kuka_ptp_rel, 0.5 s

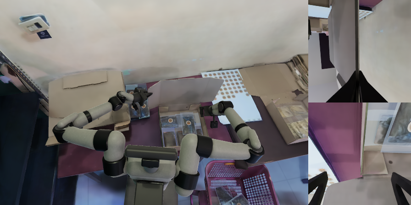R joints -34 80 -37 -110 -93 -51 -10, 433 -341 157, 36 9 -93, -17 99 3, 89. L joints -46 69 -57 -127 -119 -7 7, 453 40 310, 55 -77 -34, 82 58 1, 3. Camera -181 -17 1263, 51 3 -86, 7 -100 1

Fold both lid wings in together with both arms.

R: PTP_REL {A1 1.94, A2 7.44, A3 -0.25, A4 -3.77, A5 -3.00, A6 12.91, A7 7.57}
R: GRIP(89.8)
L: GRIP(0.0)
